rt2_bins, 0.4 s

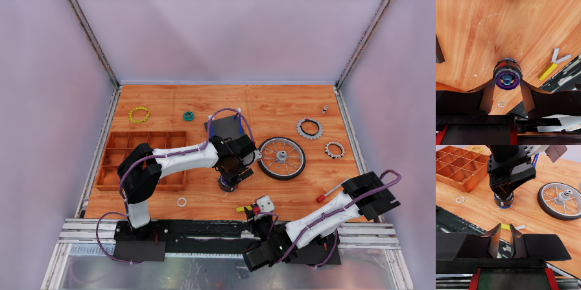R 67 -82 93, 87 41 -27, 44 -90 2, 22. L 193 -16 67, 17 -26 -95, -85 -52 -1, 62. Camera -181 8 936, 51 3 -86, 2 -100 -2

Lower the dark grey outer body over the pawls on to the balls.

0 128 128 128 128 128 128 193 128 128 119 128 128 128 195
